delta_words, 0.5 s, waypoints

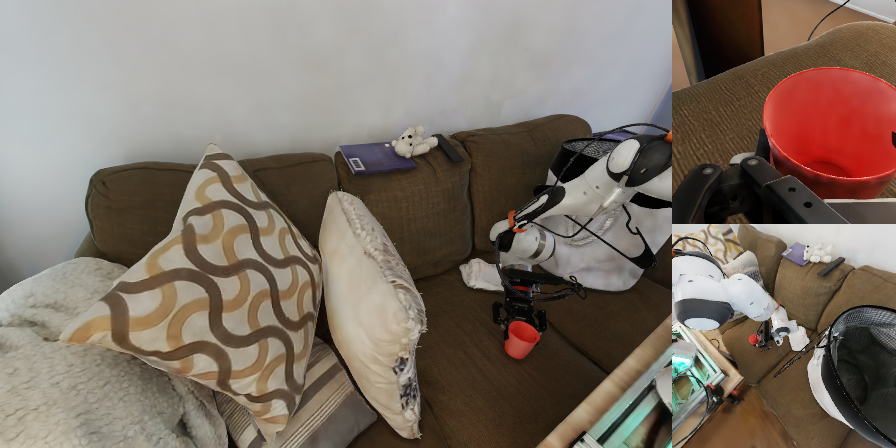R 562 781 618, -20 37 -91, -97 2 22, 72. Camera 855, 3 56 83, 100 -6 0

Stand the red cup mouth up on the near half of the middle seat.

R left 2 down 3 tipaway 0 close 40
